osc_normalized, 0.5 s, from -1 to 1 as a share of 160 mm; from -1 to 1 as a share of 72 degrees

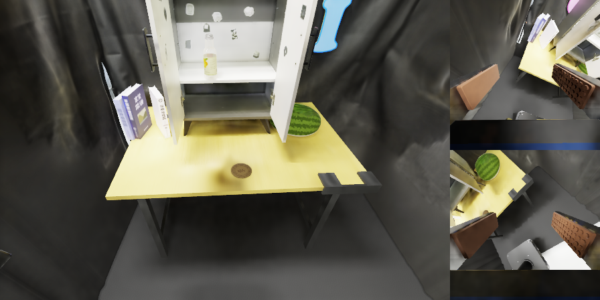R 246 -511 439, 57 -4 -82, -53 -78 -33, 75. L 319 527 432, 76 1 -64, 31 -88 36, 75. Base. Camera 20 1 730, 77 0 -64, 0 -100 0

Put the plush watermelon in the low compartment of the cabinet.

[0.000, 0.000, 0.000, 0.000, 0.000, 0.000, -1.00, 0.000, 0.000, 0.000, 0.000, 0.000, 0.000, -1.00, 0.158, -0.014, 0.008]
